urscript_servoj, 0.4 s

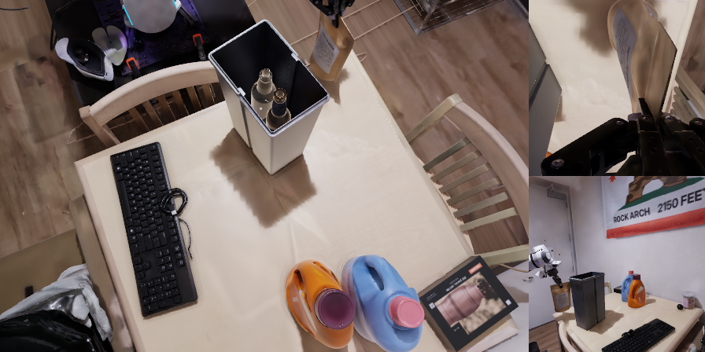R joints 13 -4 33 -130 -19 141 59, 425 384 255, 34 1 -94, 1 100 1, 4. Camera 897 -20 1023, -25 11 -96, 42 91 -1
servoj([0.2307, -0.0614, 0.5691, -2.2742, -0.3402, 2.4540, 1.0333])
rq_move(244)

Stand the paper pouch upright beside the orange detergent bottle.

servoj([0.1974, 0.0972, 0.5227, -2.0486, -0.4001, 2.3651, 0.9461])
rq_move(255)
